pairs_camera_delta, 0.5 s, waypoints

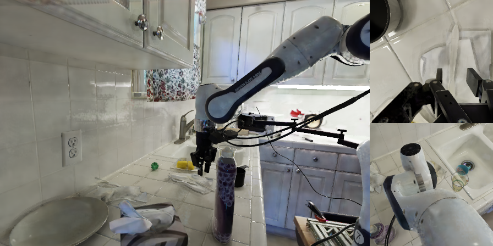R 76 196 770, -2 99 16, -72 10 -69, 33. Camera 575, 3 -99 -16

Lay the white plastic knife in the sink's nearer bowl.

position x=-12 y=+55 z=+13 rotation rx=-0.6 ry=+1.0 rz=+1.1 grip=+1
